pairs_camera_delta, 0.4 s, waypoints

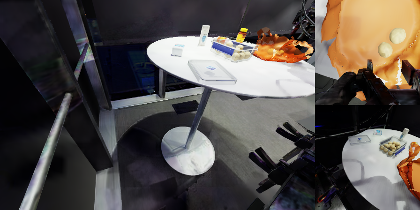R 728 -366 656, -4 65 75, -9 -75 65, 49. Camera 226, 4 -77 -64

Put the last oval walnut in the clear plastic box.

position x=-4 y=+49 z=+72 rotation rx=+1.1 ry=+1.5 rz=+2.8 grip=+1
